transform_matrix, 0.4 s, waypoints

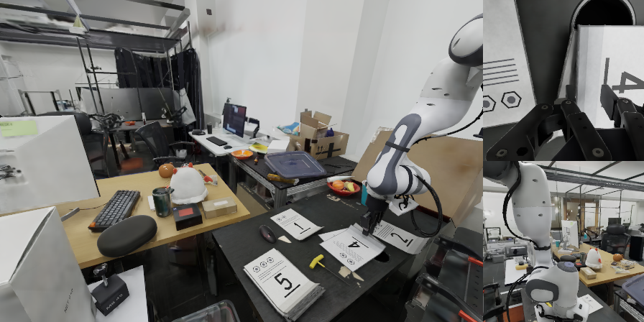R 402 -234 49, 0 9 -100, 20 98 9, 35. Camera 241 588 615, 72 -60 -36, -64 -77 0
matrix: -0.979 0.202 -0.001 0.402 0.201 0.975 0.095 -0.234 0.020 0.093 -0.996 0.049; gripper: 0.035

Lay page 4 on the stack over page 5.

matrix: -0.980 0.200 0.022 0.405 0.201 0.976 0.086 -0.233 -0.004 0.088 -0.996 0.022
